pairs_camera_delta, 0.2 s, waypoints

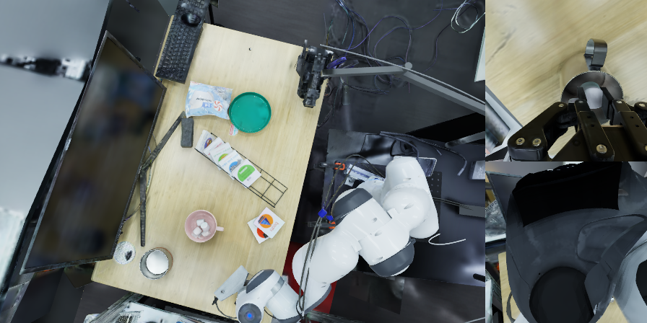R 27 494 1280, 2 14 99, 72 -68 9, 24. Camera 1406, 0 -13 -99

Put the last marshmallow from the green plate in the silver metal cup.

position x=-7 y=+2 z=+7 rotation rx=+0.6 ry=-1.0 rz=+0.2 grip=+7
